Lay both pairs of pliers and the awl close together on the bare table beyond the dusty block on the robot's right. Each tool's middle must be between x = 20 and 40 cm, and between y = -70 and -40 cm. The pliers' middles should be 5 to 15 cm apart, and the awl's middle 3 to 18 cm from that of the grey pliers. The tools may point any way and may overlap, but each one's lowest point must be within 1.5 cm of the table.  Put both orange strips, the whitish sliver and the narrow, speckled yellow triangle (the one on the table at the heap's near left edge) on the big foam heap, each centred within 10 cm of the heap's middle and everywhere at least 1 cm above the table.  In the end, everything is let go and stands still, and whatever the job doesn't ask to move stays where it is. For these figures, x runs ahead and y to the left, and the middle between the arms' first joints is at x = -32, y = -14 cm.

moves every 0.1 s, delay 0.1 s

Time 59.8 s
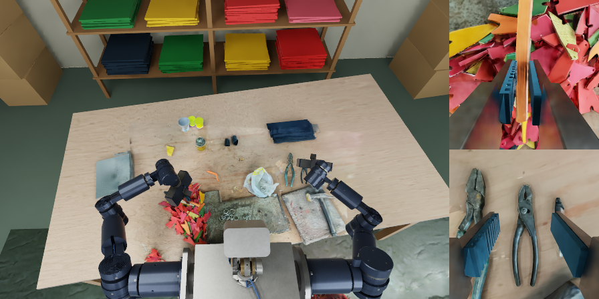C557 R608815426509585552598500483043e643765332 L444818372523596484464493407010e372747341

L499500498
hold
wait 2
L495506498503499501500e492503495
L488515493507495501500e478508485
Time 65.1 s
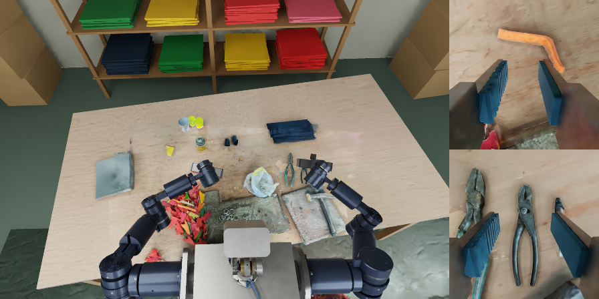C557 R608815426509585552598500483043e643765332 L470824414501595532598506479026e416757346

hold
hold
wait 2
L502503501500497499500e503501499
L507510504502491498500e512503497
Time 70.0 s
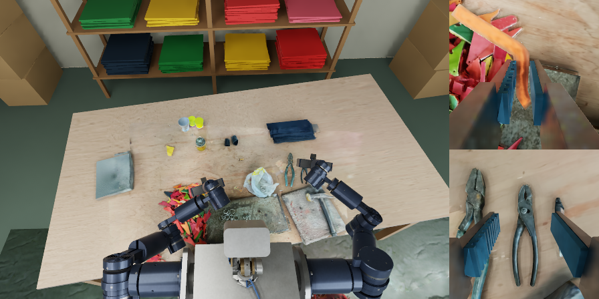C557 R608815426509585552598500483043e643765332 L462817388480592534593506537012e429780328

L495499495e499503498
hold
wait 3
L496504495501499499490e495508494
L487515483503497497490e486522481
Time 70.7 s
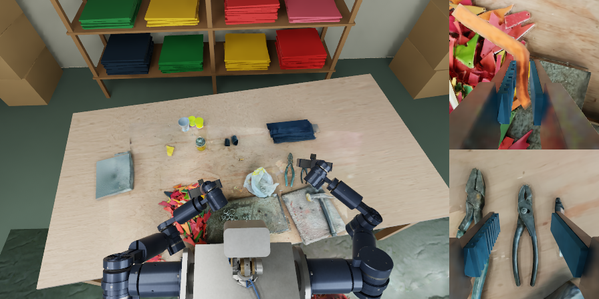C557 R608815426509585552598500483043e643765332 L460816385479592533591506540012e428782326

L480522473503495496490e479532470
L483519475502496496490e483525473
L493509488e492512487
L498502497
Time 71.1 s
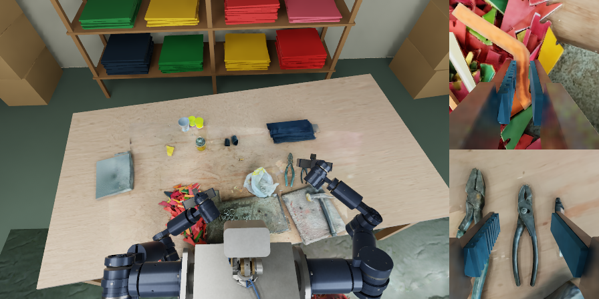C557 R608815426509585552598500483043e643765332 L454823376482592536589500545012e422791317

hold
hold
hold
L500500501500500500514
L500500501500500500510
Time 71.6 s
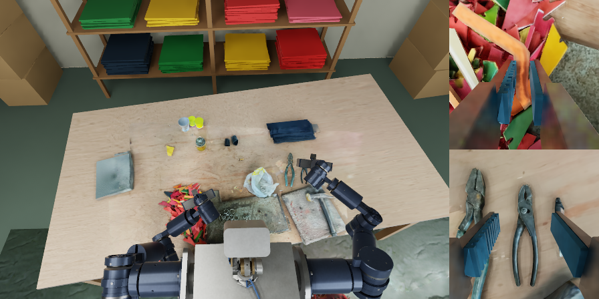C557 R608815426509585552598500483043e643765332 L453823376482592536589499545015e422792317

hold
hold
hold
hold
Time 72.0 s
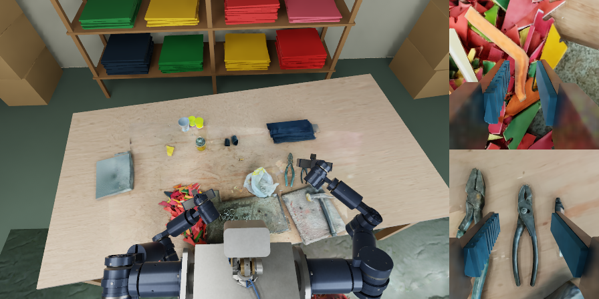C557 R608815426509585552598500483043e643765332 L453823376482592536589499545022e421792317

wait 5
L495497502e496498505
L481486507499499500500e484492516
L464471513e469483528
L454458517500499499500e459474535
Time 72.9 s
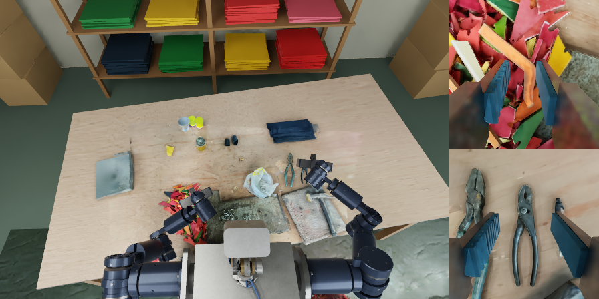C557 R608815426509585552598500483043e643765332 L448819378483592535589500546022e417789321

L452452515e457469534
L458455511501501501500e464470527
L473469506e477479516
L489487502e490491506
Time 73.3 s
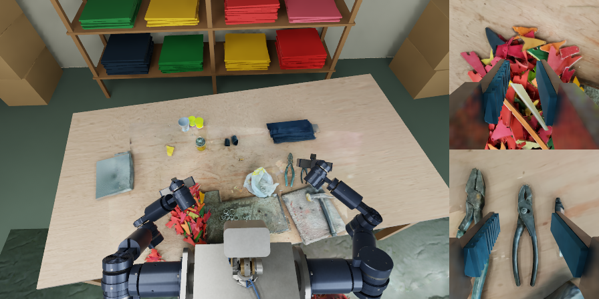C557 R608815426509585552598500483043e643765332 L431801383483592535589499546022e402779332

L498497500
hold
hold
hold
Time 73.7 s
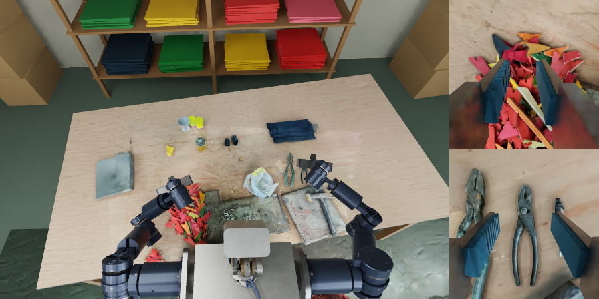C557 R608815426509585552598500483043e643765332 L429799383482592536589499545022e400777334

hold
hold
hold
hold
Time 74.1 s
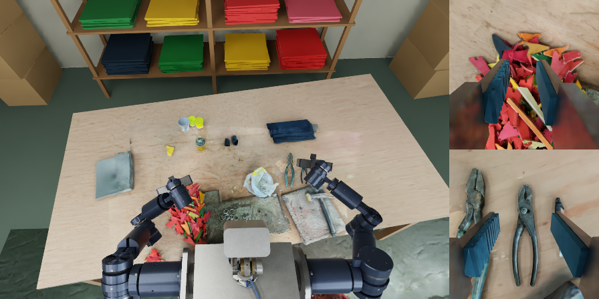C557 R608815426509585552598500483043e643765332 L429799383482592536589499545022e400777334

hold
hold
hold
hold
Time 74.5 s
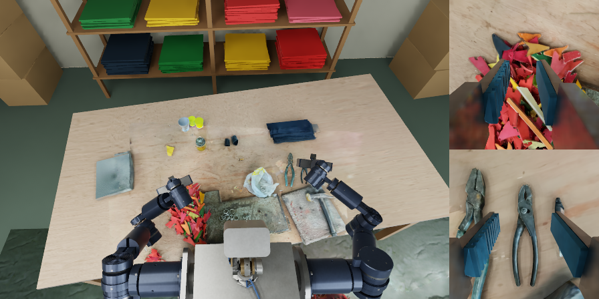C557 R608815426509585552598500483043e643765332 L429799383482592536589499545022e400777334

hold
hold
hold
hold
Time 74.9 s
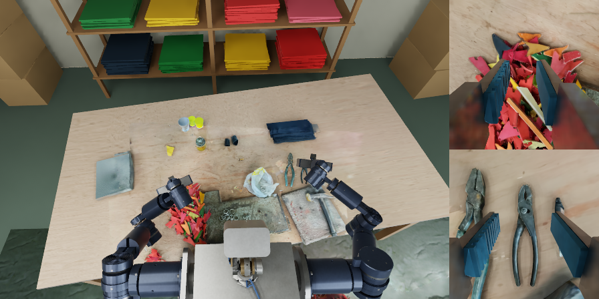C557 R608815426509585552598500483043e643765332 L429799383482592536589499545022e400777334

done
